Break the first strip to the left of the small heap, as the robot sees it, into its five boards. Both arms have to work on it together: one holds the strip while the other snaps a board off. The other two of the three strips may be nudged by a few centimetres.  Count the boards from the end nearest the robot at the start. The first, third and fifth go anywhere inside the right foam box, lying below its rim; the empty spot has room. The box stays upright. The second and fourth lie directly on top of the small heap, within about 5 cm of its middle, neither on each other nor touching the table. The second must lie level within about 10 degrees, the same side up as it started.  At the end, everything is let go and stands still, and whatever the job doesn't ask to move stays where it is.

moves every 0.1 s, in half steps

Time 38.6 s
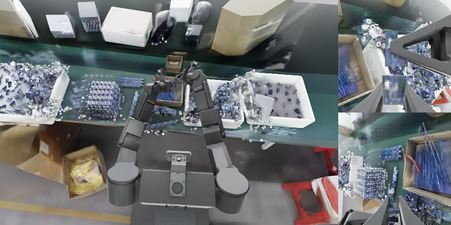C562 R519755445433559545566575500012e574749352 L516758433573548549568442456025e444763346

R559476488493508501490 L486510492495500507490
R582468484504502491490 L475520483490498513490
R610504491510506472490 L448538470482496527490
R617544494510508454490 L428550453477498536490
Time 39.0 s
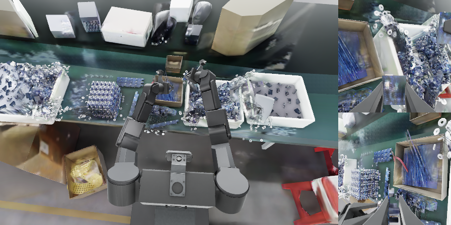C562 R532751443439563548571570498012e581748351 L511762431567559545574445463025e442763346

R606570490507504451490e577500476 L432568455473498539490
R603580486505504450490e572502471 L444580462471498538490
R614578486504504448490 L473602476471498538490
R607574486505504450490 L484622491470496542490e505472526
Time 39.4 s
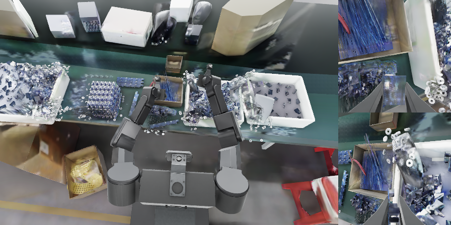C562 R555765442470579554593537499012e595747346 L500781423544584531589463475025e437761346

R602574488507504451490 L491642496464496541490e526466537
R599578487505504450490 L491634505465496542490
R584586491499506461490 L494608508475494529490
R570592499494508472490 L507590499482498517490
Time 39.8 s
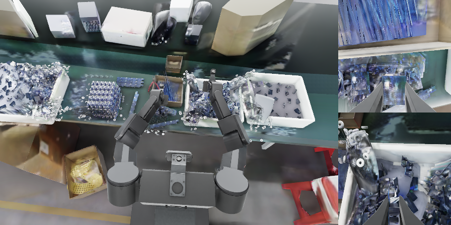C562 R570777443496580559600507498012e600748343 L499805423522596514597480483025e444756352

R553604507488512482490 L496564498492500510490
R537616509485512489490 L491544501495498507490
R514594503487506495490 L498526499e503490508
R505568493490504498490 L506518496e503490508
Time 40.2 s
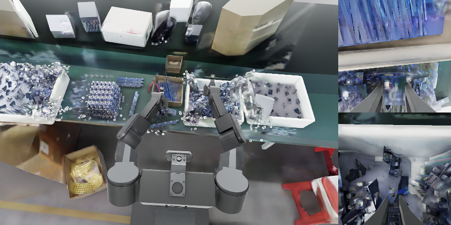C562 R575794445504584554600501492012e596749345 L499813422520597512597482484025e446756352

R510536496 L500506500
R509528493 L495502502
R504518495 L495502502
R502512494 L495502502
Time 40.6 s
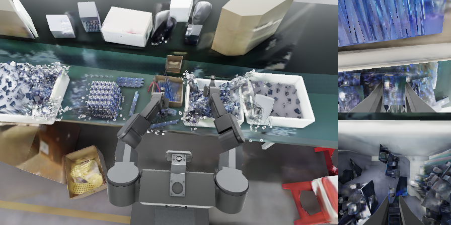C562 R576796445505584554600500491012e595749345 L499813422520597512597482484025e446756353

R502510494 L497502503
R504510495 L497502503
R504510495 L496502500
R504508495
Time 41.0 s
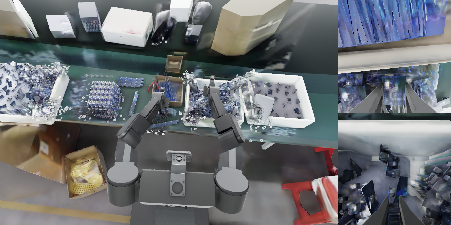C562 R576796445505584554600500491012e595749345 L498813423519597512597483484025e446755353

R504510495
R502508494
R502508494
R502506496
hold
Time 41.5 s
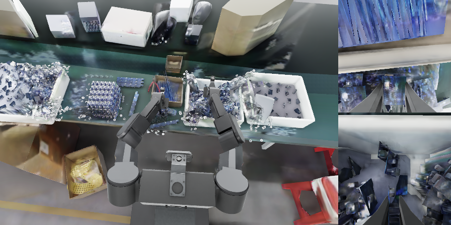C562 R576798445505585553600500491012e595749345 L498813423519598512597483484025e446755353

hold
hold
R502500501502500501527 L500500500500502500517
R502500501502500501527 L500498500500502500517
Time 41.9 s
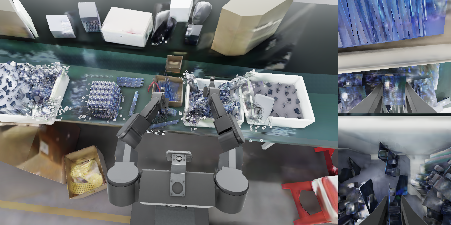C562 R576798445505584554600500491025e595749345 L499813423519598512597483483032e446755353

R500500500500500500521 L500500500500500500515
hold
hold
hold
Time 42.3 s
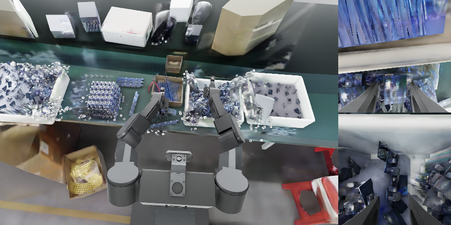C562 R576798445505584553600500491037e595750345 L499813423519598512597483483040e446755353

hold
R499480502 L499484502
R500462500 L499470502
R510420498 L500438500507500499500
R520388493 L497408501514502497500
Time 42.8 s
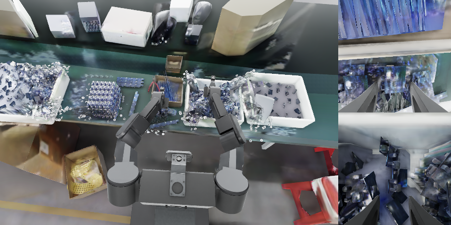C562 R577793441504587549600501491037e598749344 L498808421518598511598484485040e444755353

R538380486510498498500 L492402492526504495500
R544384477512498498500 L489410485532502496500e433492485
R534418480510498498500 L496436479524504495500e444488488
R521446487507498499500 L498468478514508502500
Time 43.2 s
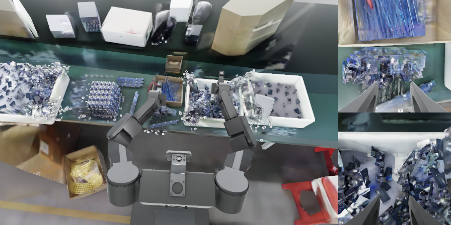C562 R585776437505585552600500491037e608746340 L495793420519594527597485483040e434753351

R504472495 L508484486507506499500
R497482501 L509494489
R504488502 L499502493
R504488502 L496504494
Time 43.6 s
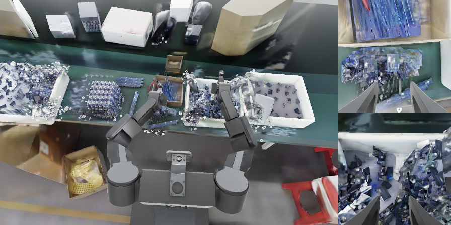C562 R584774436504585553600500492037e609746339 L496791419520594528597485481040e433753351

R504490502 L497502497
R504490502
R504492502
R504496502
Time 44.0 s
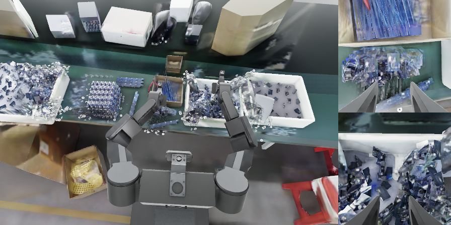C562 R584774436504585553600500492037e609745339 L495791419520594529597485481040e433753351

hold
hold
hold
hold
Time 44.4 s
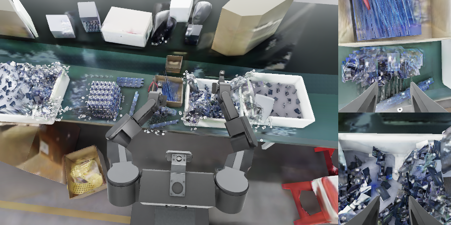C562 R584774436504585553600500492037e609745339 L495792419520594529597485481040e433753350

hold
hold
hold
hold
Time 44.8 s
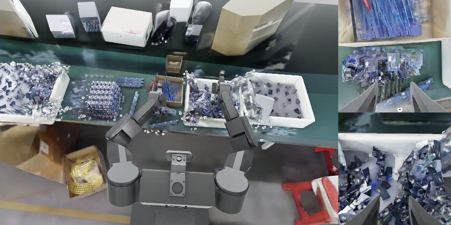C562 R585774436504585553600500492037e609745339 L495792419520594529597485481040e433753350

hold
hold
hold
hold
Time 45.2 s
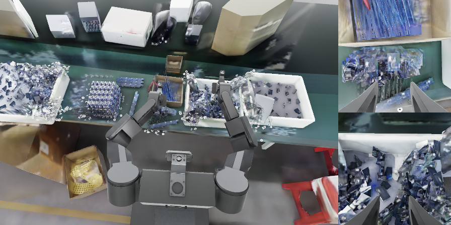C562 R585774436504585553600500492037e609745339 L495792419520594529597485481040e433753350

done
